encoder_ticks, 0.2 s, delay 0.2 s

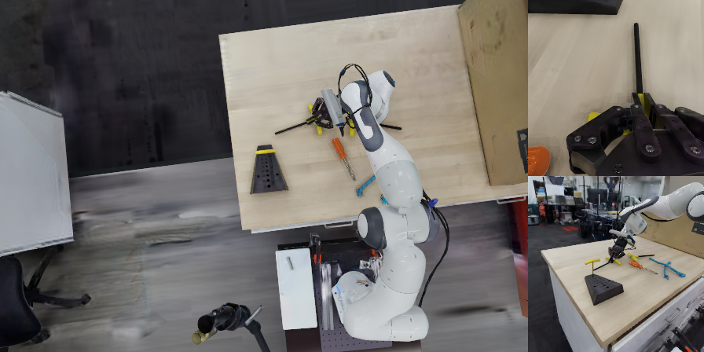R joints -7 57 6 -66 38 102 55, 709 123 15, -18 68 -71, 97 25 0, 12. Camera 416 339 1271, 7 -1 -100, -9 -100 0
1966,2691,2114,1296,2479,3213,2679,12

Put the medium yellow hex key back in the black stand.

1976,2668,2112,1302,2449,3194,2695,0
